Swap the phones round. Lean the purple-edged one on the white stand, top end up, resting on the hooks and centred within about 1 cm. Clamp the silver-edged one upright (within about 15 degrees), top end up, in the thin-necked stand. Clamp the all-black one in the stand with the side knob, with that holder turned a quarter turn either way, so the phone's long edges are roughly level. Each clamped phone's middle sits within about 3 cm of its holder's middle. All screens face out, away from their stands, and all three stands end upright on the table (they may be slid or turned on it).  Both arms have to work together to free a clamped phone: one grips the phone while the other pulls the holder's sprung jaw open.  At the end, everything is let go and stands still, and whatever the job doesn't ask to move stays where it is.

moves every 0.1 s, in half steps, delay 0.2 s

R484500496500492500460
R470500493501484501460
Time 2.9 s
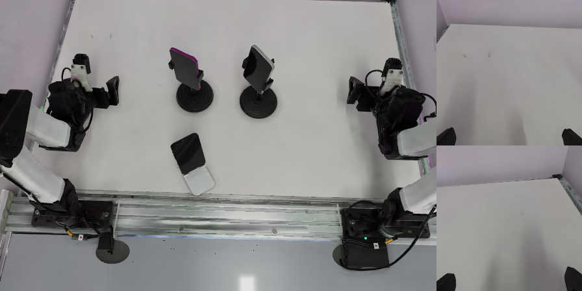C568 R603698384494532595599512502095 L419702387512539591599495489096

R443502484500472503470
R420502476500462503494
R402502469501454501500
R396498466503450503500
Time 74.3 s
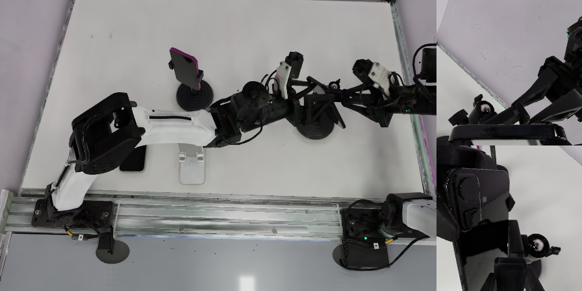C568 R571666346430561537546500589025 L562660348593505537534446423072

R517454500514504500490 L495506511
R518454498514504500490 L496506510
R518454498514502500490 L496504510
R518456498513502501490 L496504507
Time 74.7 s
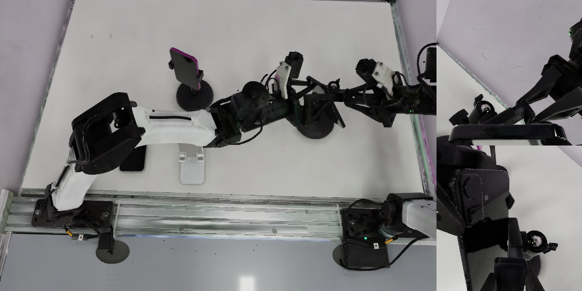C568 R572665345430561537546499589025 L562660348592505538535447423072

R517456497513502501490 L497502506
R517458497513502501490 L499502504
R517458497511502500490
R517456497511504500490
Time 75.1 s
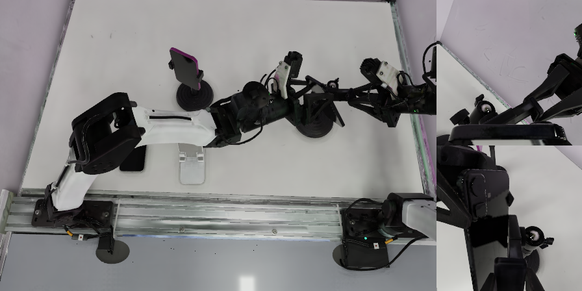C568 R574663345430560538546499589025 L562661349592506540536447424072

R517456500514504500490
R516460501513504501490
R516462501513504501490 L499504501
R513468498508504500490 L499506501
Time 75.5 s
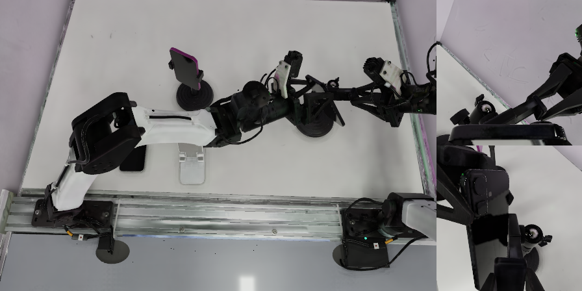C568 R574662344430560538546498589025 L562660349592505540536447424072

R510474498508504500490 L499506501
R508478500506502500490 L499506501
R507484498503502500490 L499506501
R507484498 L499506501
R507484498 L499506501
R507484498 L499506501
R507484498 L499506501
R507484498 L499506501
R507484498 L499506501
R507484498 L499506501
R507484498 L499506501
R507484498 L499506501
R507484498 L499506501
R507484498 L499506501
R507484498 L499506501
R507484498 L499506501
R507484498 L493522516493488510490
R507482498 L488540527483476517490
R508482500 L488542530480470520490
R507480498 L485546533476464522490
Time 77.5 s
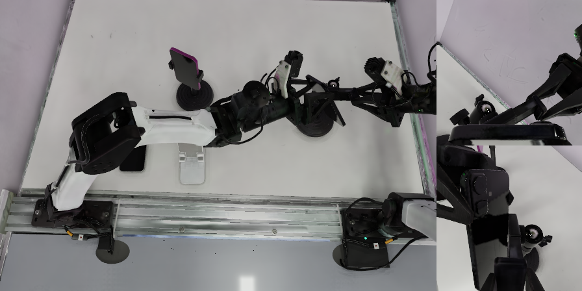C568 R575662344429560538546498589025 L562660349592506540537446424072

R507478498 L482548536478460523490
R507478498506502500490 L478552537476458524490
R507478498506502500490 L476552536476458524490
R507480498 L476556536475456526490
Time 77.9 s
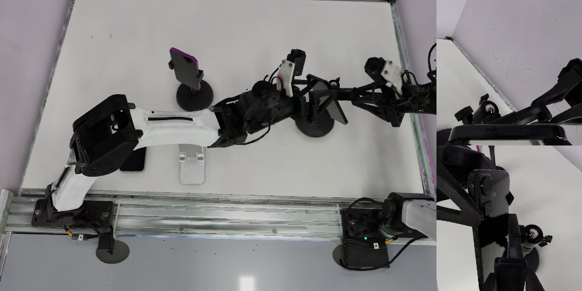C568 R575662344430560538546498589025 L563660350587513547545443432072

R507480498 L476556536476456527490
R507482498506502500490 L475560537476454527490
R508486500 L474568536478454529490
R507488498 L472572534478454529490
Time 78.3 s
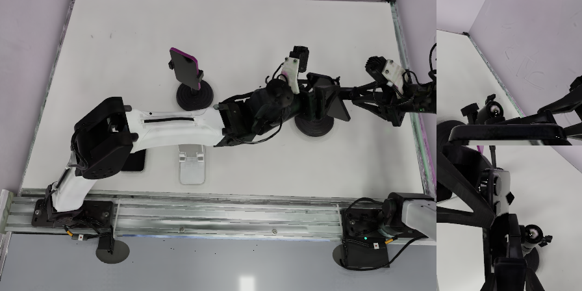C568 R575661344429560538546498589025 L564659352580522555556440443072

R507488498 L481556531481458523490
R507488498 L491538530485462516490
R506488500 L491540527489470514490
R506488500504504499490 L486542523495476511490
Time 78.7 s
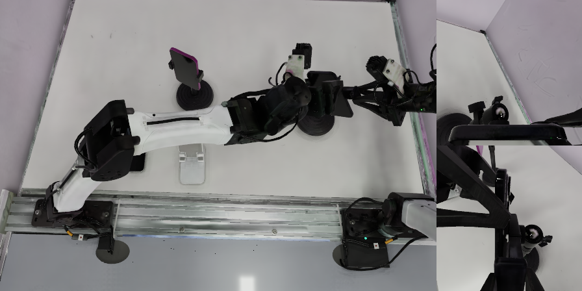C568 R575661344429559538546498589025 L565658354571531563566439456072

R500492503 L483542520496482510490
R497494506 L485540519499486510490
R492500509 L485536516499486510490
R489506511 L487534513499488507490
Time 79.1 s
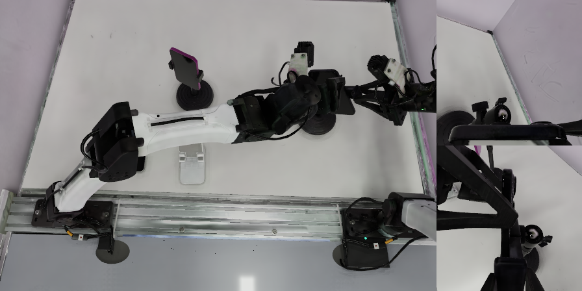C568 R576661345430560539547498588025 L566658355568533565568438461072

R485514513501502501490 L490530510499490507490
R483520512 L494526506500494506490
R486520509 L496528501499496504490
R485524507 L500524497
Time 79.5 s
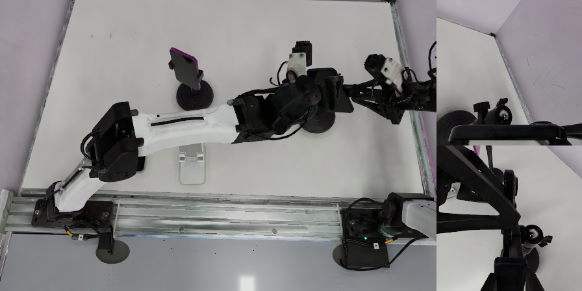C568 R574661346430560540547496588025 L565658356566533568570439462072

R485524507497502500490 L501520493499500501490
R485524507 L501520493
R485526504496500501490 L501520490
R484530502 L500520489
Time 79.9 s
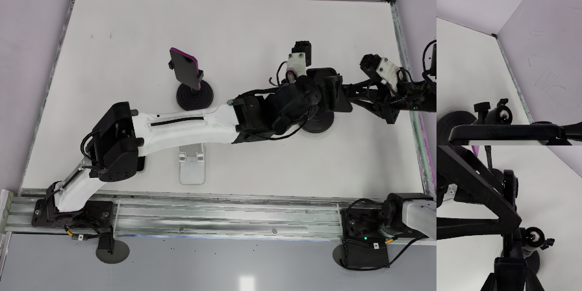C568 R573662347430560540548497588025 L564659356565533568570439463072

R482532499493496502490 L500518486500502503490
R484528499494496500490 L501516487
R486524497 L501512487
R489518497 L501506487
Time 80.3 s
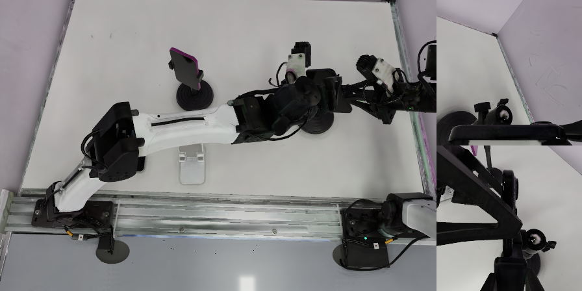C568 R572664347431560540548497588025 L564660356565534568570440463072

R490518496 L504504487
R490518496 L504504487
R490516496 L503504489
R491514497 L503500489
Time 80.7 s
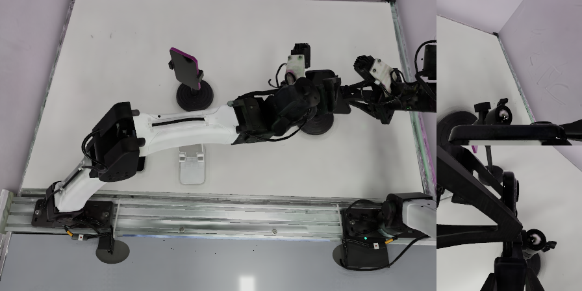C568 R571665347431561539548497588025 L564661356565534568571440463072

R493508499 L503496491
R494506497 L504494493
R497504497 L504494493
R497504497 L506494491
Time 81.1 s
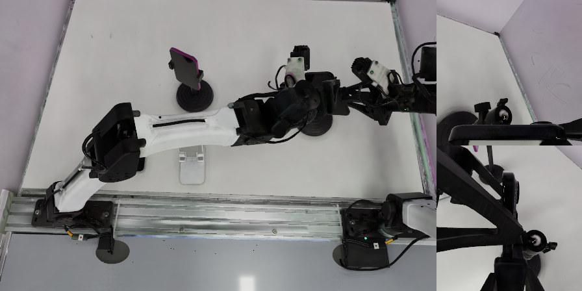C568 R571666347431561539547498588025 L564662356564534569571441463072

R499504496 L506494491
R499504496 L506494491
R499504496 L506496491
R499504496 L506496491
R499504496 L506494491
R499504496 L506496491
R499504496 L504496493
R499504496 L504496493
R499504496497500503522 L501498496
R499504496497500503522 L500500500500500500490
